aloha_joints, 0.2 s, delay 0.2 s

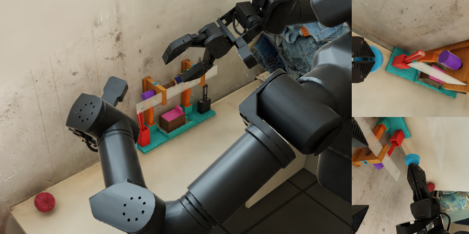R joints -73 -42 78 -113 27 -2 42, 478 113 258, 39 73 -56, 1 61 79, 97. L joints -18 59 -15 -109 9 42 -62, 484 274 97, 33 -48 -82, -90 -41 -12, 5. Camera -318 775 904, 60 -51 -61, -65 -76 0
[-0.314, 1.023, -0.267, -1.902, 0.160, 0.731, -1.085, 0.05, -1.268, -0.724, 1.357, -1.967, 0.463, -0.043, 0.733, 0.90]

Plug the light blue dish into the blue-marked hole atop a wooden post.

[0.118, 1.014, 0.075, -1.946, 0.262, 0.276, -0.974, 0.00, -1.084, -0.795, 1.339, -1.966, 0.354, -0.075, 0.480, 0.80]
